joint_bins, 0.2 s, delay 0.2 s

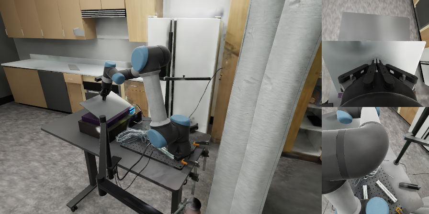R joints -175 -73 98 -134 -82 -22, 637 220 225, 30 16 -94, 47 -88 0, 1. Camera -703 661 746, 73 -54 -41, -59 -80 0

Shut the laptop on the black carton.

128 131 129 124 128 128 1
